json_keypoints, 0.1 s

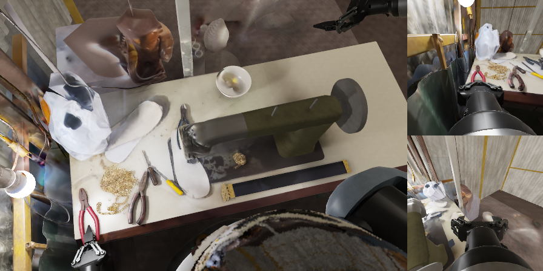R 420 -580 285, 72 37 -59, 48 -88 3, 103. L 349 250 7, 86 -23 -45, -26 -97 0, 0. Camera 106 16 927, 29 -20 -93, -57 -82 0
{"right": {"points": [333.6, -624.3, 356.1, 390.4, -525.7, 283.5, 448.9, -634.1, 286.8]}, "left": {"points": [245.5, 278.1, 60.8, 346.5, 240.6, 6.9, 351.7, 259.9, 7.0]}}

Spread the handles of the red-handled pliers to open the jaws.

{"left": {"points": [247.0, 277.6, 57.4, 348.0, 240.6, 3.3, 353.2, 260.0, 3.4]}}
